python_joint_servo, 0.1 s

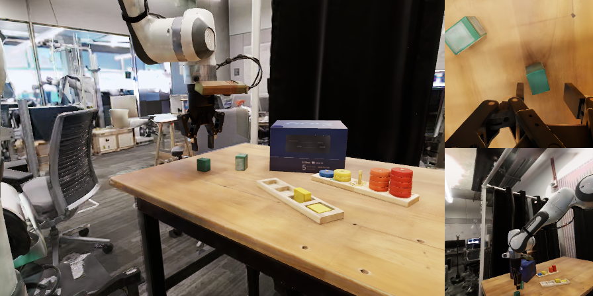R joints 14 16 18 -117 -6 132 -51, 503 307 71, 0 0 -100, -100 7 0, 45. Camera 59 -307 224, 63 75 -21, 76 -65 -3
arm.servo_j([0.243, 0.273, 0.314, -2.049, -0.101, 2.308, -0.883])
arm.gripper.move(0.045)

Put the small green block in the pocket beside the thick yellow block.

arm.servo_j([0.228, 0.317, 0.332, -2.027, -0.118, 2.320, -1.074])
